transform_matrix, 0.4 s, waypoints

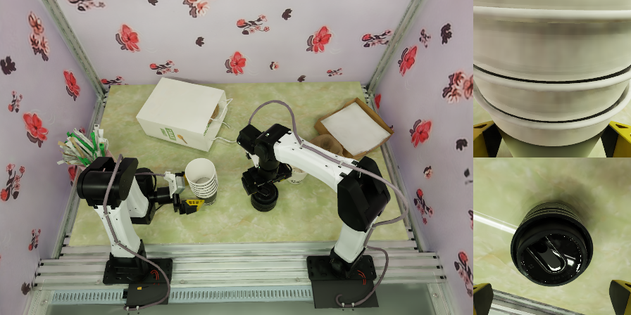R 234 -85 116, -1 -1 -100, 41 -91 0, 86. L 239 126 68, 18 -98 -12, -98 -19 3, 73. Camera -168 8 965, 51 0 -86, -2 -100 0
right matrix: 0.912 0.410 -0.012 0.234 0.410 -0.912 -0.007 -0.085 -0.014 0.002 -1.000 0.116; gripper: 0.086
left matrix: 0.051 -0.982 0.183 0.239 -0.116 -0.187 -0.975 0.126 0.992 0.029 -0.123 0.068; gripper: 0.073

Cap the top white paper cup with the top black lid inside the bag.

right matrix: 0.912 0.410 0.027 0.242 0.409 -0.912 0.029 -0.078 0.037 -0.015 -0.999 0.105
left matrix: 0.050 -0.982 0.180 0.239 -0.116 -0.185 -0.976 0.126 0.992 0.028 -0.123 0.068; gripper: 0.070
